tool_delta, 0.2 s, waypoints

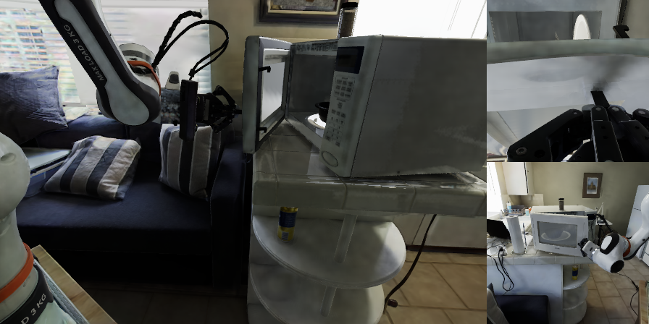R 4 155 658, 94 11 31, -11 99 -4, 0. Camera 863, 1 43 90, 100 -3 0

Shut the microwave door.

R524494529499496500500
